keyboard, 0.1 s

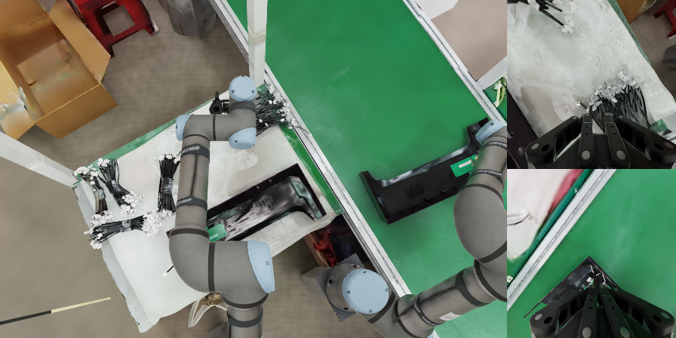R 847 1360 333, -1 100 1, -34 1 -94, 0. L -42 1361 459, -5 100 -5, 1 5 100, 17. Camera 1421, 0 97 23, 100 0 0

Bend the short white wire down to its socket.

R> a4 f3 w1 L> d1 r1 s5 k1 e7
